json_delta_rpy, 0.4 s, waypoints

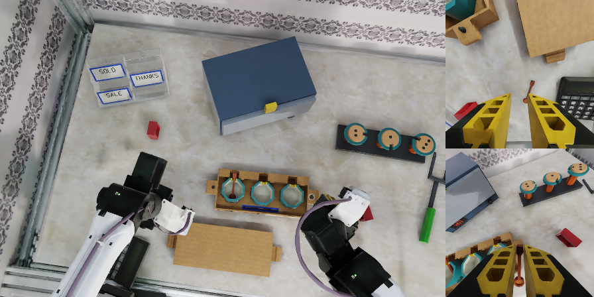R 299 -150 128, 72 -11 -68, -31 -94 -17, 9. L 240 242 90, 7 -10 -99, -96 28 -10, 21. Camera 188 83 946, 24 3 -97, 13 -99 0

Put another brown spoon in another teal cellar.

{"right": {"position": {"x": 35.8, "y": 66.2, "z": 21.1}, "rotation": {"roll": -4.6, "pitch": -5.8, "yaw": 17.7}, "grip": 0.00}, "left": {"position": {"x": -13.8, "y": 27.5, "z": -20.8}, "rotation": {"roll": 5.7, "pitch": 3.9, "yaw": -13.7}}}
